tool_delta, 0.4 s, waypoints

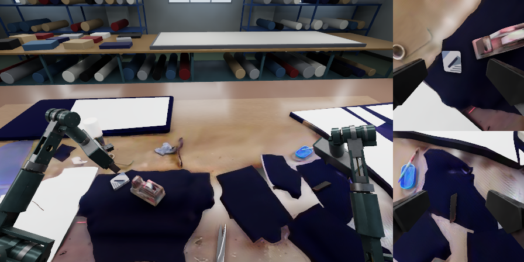R 561 550 517, 55 79 29, 45 1 -89, 80. L -345 550 541, 24 94 24, 70 0 -71, 80. Base. Head 0 36. Camera 692, 0 58 81, 100 0 0

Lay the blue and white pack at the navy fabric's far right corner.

R500500500500500500499 L500500500 B520504498
